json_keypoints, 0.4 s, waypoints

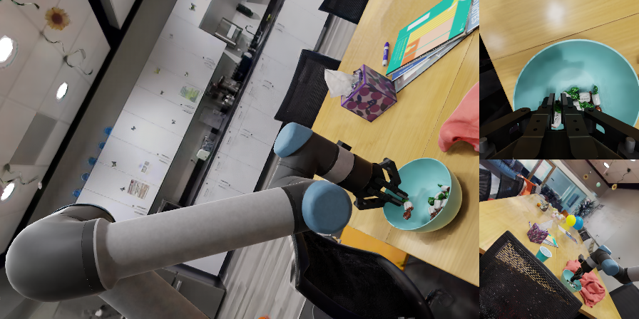R 469 -125 86, -1 2 -100, 64 -77 -2, 7. Camera 74 -546 568, 57 79 -21, 23 -40 -89
{"arm": {"points": [469.5, -128.2, 206.2, 460.1, -114.9, 86.6, 477.7, -136.0, 86.0]}}

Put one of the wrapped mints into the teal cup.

{"arm": {"points": [467.1, -124.6, 222.7, 460.8, -117.6, 102.7, 473.5, -133.0, 102.8]}}
